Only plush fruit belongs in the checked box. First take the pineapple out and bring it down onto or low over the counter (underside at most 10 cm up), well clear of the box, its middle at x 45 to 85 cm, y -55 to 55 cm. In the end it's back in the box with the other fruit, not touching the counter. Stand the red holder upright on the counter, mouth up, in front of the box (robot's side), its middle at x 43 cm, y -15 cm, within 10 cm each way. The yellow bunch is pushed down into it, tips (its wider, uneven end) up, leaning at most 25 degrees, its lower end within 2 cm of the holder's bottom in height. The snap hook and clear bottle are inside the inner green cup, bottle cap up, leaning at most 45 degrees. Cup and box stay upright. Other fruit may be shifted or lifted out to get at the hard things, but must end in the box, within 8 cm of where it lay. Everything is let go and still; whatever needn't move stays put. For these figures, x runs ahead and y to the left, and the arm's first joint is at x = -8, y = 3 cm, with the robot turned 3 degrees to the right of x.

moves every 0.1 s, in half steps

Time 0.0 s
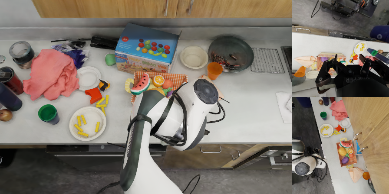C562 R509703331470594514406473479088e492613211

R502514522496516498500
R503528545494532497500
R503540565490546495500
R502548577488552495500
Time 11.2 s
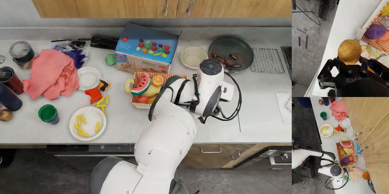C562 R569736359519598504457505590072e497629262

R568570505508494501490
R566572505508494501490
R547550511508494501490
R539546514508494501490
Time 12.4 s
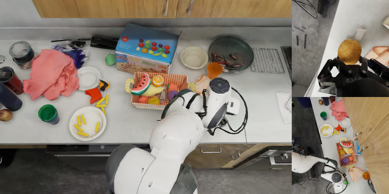C562 R581758356520598504456505590072e503639271

R511512527510496503490
R511514525510496503490
R514510524508496503490
R516504524508494501490
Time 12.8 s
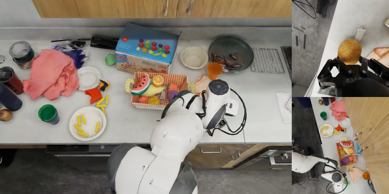C562 R581761356520598504456505590072e503640272

R514498524508494501490
R514496524510494501490
R514496524510496501490
R514496524510496501490
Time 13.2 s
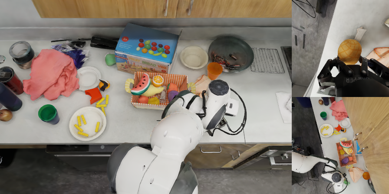C562 R581761357519598506456504590072e503640272

R512496519508496501490
R510498515
R505500511
R501502506
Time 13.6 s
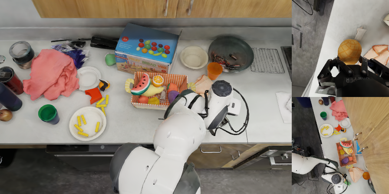C562 R583760359519598509454501589072e505640272

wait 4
R498498498
R498498498
R498498498
R498498498
R498498498
R498498498
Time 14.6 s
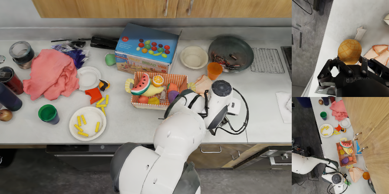C562 R583760359519598509454501589072e505641272

R498498498498500500517
R498498498498500500517
R498498498498500500517
R498498498498500500512
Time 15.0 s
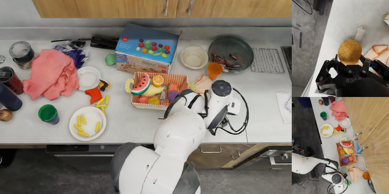C562 R583760359519598509454501589087e505641272

R498498498
R498498498
R498498496
R500498496
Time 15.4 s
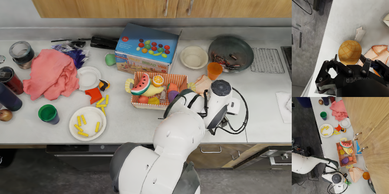C562 R582760359519598509454501589089e505641272

R501498494
R502498496
hold
hold
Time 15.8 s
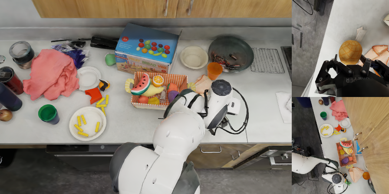C562 R582760359519598508454501589089e504641272

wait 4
R492462495
R485424492
R461394492500500502500
R439376492499498506500
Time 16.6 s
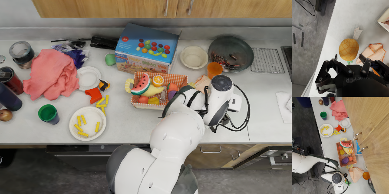C562 R581752359520598507454503589089e502637270

R419392489499494508500
R407416488497492510500
R401442486497492510500
R427470484497494508500
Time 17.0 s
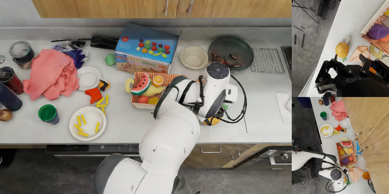C562 R569737360515599507450502587089e498630263

R427478488497494508500
R424478492495492508500
R412472497495490510500
R428476498497492508500
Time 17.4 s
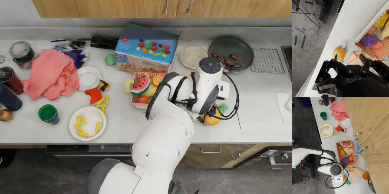C562 R559734360511599504447503585089e495628260

R423480506497492508500
R420486512497492508500
R409490521497490510500
R428494519497492508500
